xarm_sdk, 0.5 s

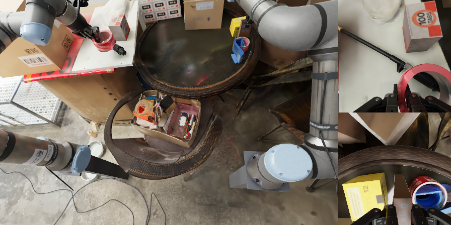R 809 -472 113, 0 4 -100, -100 -1 0, 20. L 514 288 336, 32 -3 -95, -11 -99 0, 16. Camera -122 -203 848, 43 18 -89, 8 -98 -16
right.set_servo_cartesian([809.3, -471.6, 113.2, -179.9, 2.3, -89.5])
right.set_gripper_position(198)
left.set_servo_cartesian([514.0, 287.7, 336.0, -179.7, -19.0, -6.7])
left.set_gripper_position(155)

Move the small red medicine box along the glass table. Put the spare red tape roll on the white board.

right.set_servo_cartesian([809.3, -472.2, 112.9, -179.9, 2.3, -89.7])
right.set_gripper_position(0)
left.set_servo_cartesian([496.3, 388.6, 286.7, -179.7, -19.0, -5.6])
left.set_gripper_position(0)
